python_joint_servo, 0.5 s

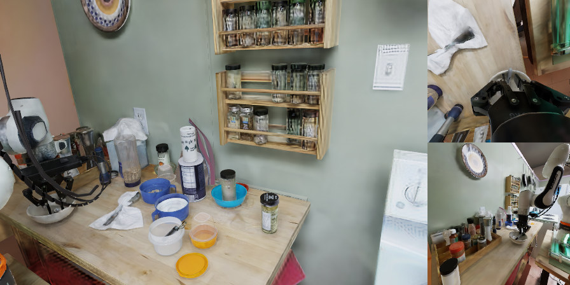R joints 37 -3 5 -160 0 157 -30, 280 247 55, -1 0 -100, -95 33 1, 28. Camera -81 -607 528, 77 53 -35, 54 -84 -7
arm.servo_j([0.639, -0.046, 0.088, -2.796, 0.006, 2.743, -0.525])
arm.gripper.move(0.028)

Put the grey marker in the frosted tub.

arm.servo_j([0.634, -0.013, 0.092, -2.782, -0.024, 2.774, -0.502])
arm.gripper.move(0.000)
